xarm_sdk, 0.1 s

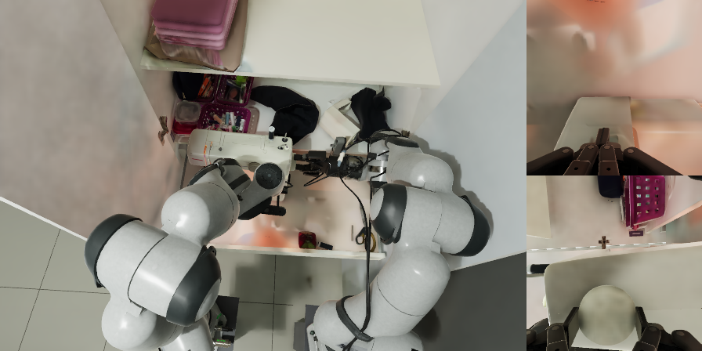R 522 -46 203, 1 100 1, -5 1 -100, 62. L 441 33 115, 27 -1 -96, 2 100 -1, 0. Camera 7 35 1168, 42 2 -91, 9 -100 2
right.set_servo_cartesian([522.1, -45.7, 202.9, -89.6, 3.1, -0.8])
right.set_gripper_position(587)
left.set_servo_cartesian([441.3, 33.3, 115.4, -179.6, 16.0, 179.0])
left.set_gripper_position(4)

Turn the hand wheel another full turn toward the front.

right.set_servo_cartesian([520.3, -44.9, 203.8, -89.9, -0.8, 0.2])
right.set_gripper_position(850)
left.set_servo_cartesian([447.0, 36.6, 93.6, -180.4, 16.3, 179.2])
left.set_gripper_position(3)
